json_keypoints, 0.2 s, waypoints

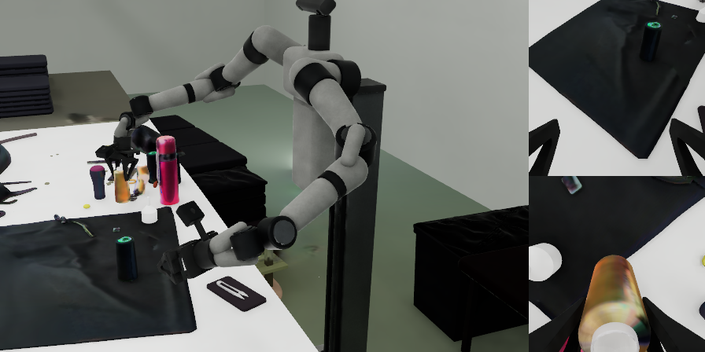R 546 -390 139, 13 12 -98, 71 -70 1, 44. L 518 393 219, 45 -78 -43, -87 -50 0, 89. Base. Camera 730 1531 824, -31 -89 -34, -94 33 0
{"right": {"points": [530.3, -404.9, 256.9, 523.4, -368.0, 138.5, 569.1, -412.6, 139.2]}, "left": {"points": [464.0, 486.7, 271.2, 470.4, 365.6, 219.5, 565.1, 419.8, 219.3]}, "base": [0.0, 0.0, 0.000]}

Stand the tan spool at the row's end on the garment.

{"right": {"points": [536.8, -362.0, 259.5, 533.0, -330.6, 141.2, 568.5, -363.8, 141.2]}, "left": {"points": [464.0, 486.6, 271.3, 470.0, 365.3, 219.6, 565.4, 420.0, 219.4]}}
